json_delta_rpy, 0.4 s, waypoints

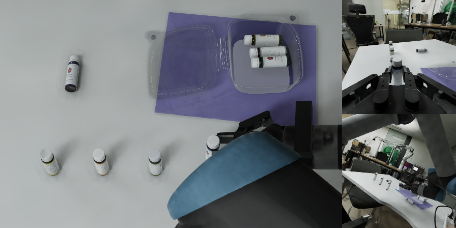R 572 -123 106, 13 95 -28, 99 -13 1, 22. Camera 150 -34 1007, 48 0 -88, 1 -100 0

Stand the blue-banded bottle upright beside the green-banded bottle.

{"arm": {"position": {"x": -4.7, "y": 2.9, "z": -46.7}, "rotation": {"roll": 1.6, "pitch": 0.2, "yaw": -0.6}, "grip": 0.00}}
